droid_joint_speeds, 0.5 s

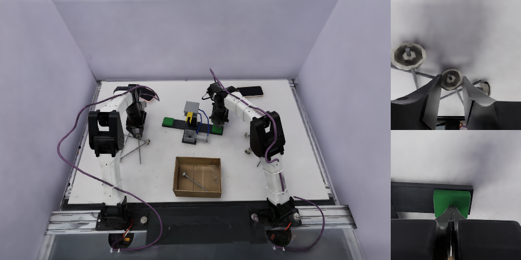R joints 26 131 112 -59 8 35, 425 -105 42, 25 -3 -97, -17 -99 -1, 0. L joints -3 131 106 -68 0 -1, 395 289 23, -5 0 -100, -2 -100 0, 31. Camera -158 15 926, 53 -1 -85, -2 -100 0

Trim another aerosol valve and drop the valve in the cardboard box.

[0.00, 0.01, -0.06, 0.08, 0.00, 0.00, 1.00, -0.03, -0.33, -0.02, -0.02, 0.00, 0.04, 1.00]
